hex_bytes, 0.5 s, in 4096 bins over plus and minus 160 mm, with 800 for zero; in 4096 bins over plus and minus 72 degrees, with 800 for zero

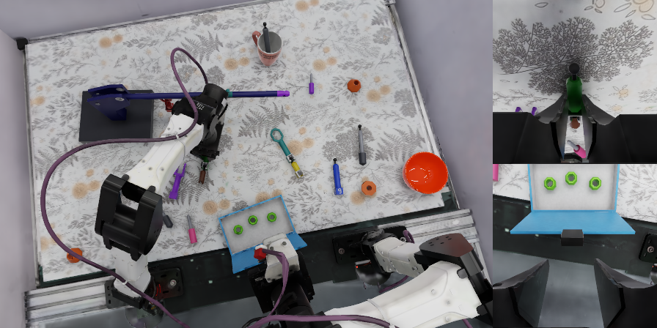R 59 685 -102, -21 83 52, 94 1 35, 51. L -113 869 186, 1 100 1, 98 0 -21, 14. Camera 883, 0 98 18, 100 0 0

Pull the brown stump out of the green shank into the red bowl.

8008008008008008006ED7F57FE7FA7FF8057FDFFF
